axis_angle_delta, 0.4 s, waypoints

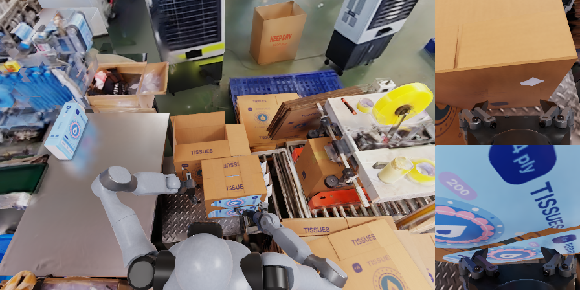R 426 -156 144, 50 45 -74, 11 -88 -46, 90. L 477 86 235, 16 -46 -88, -99 -11 -13, 90. Camera -114 -41 1619, 57 2 -82, 2 -100 -1

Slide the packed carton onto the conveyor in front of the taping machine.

right position: 2.5 -0.4 1.0; rotation: -0.06 -0.87 -0.48 2.0; gripper: 9.0
left position: 5.6 1.6 -6.4; rotation: -0.18 -0.98 -0.05 10.1; gripper: 9.0
